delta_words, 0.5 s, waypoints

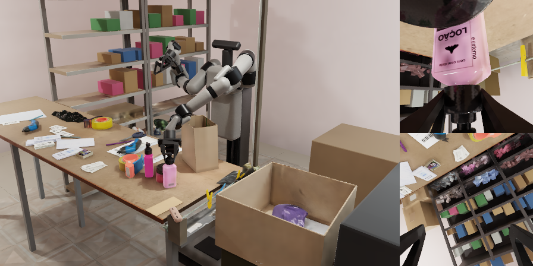R -222 380 2021, -50 63 -59, 47 -38 -80, 90. L -132 673 1494, 3 70 -71, 100 0 4, 34. Camera 800, 0 34 94, 100 0 0

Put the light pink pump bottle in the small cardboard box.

L right 4 up 85 near 10 tipaway 3 ccw 1 tipleft 1 close 11
